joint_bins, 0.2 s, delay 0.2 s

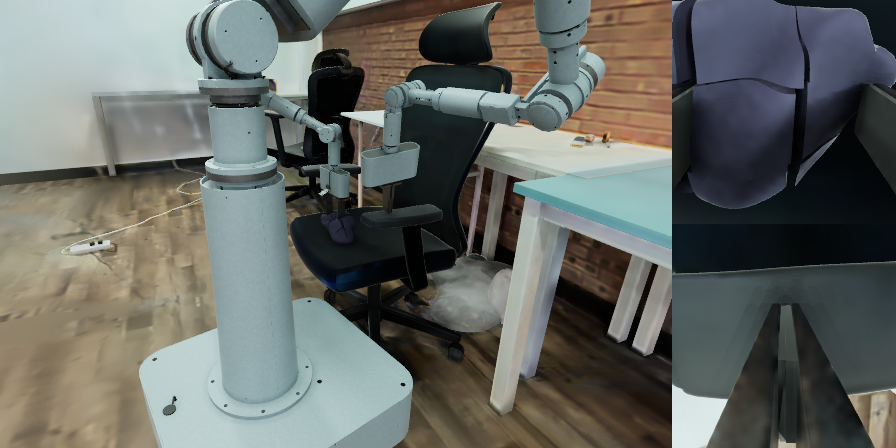R joints -9 95 1 -87 25 81 14, 230 50 689, 16 18 -97, 97 -23 11, 0. L joints -130 -55 144 -96 -17 64 132, 292 395 540, 0 -1 -100, 9 100 -1, 76. Camera -488 -717 1066, 53 76 -38, 82 -58 0

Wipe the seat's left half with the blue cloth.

128 128 128 128 128 128 128 0 128 130 127 130 125 125 131 222
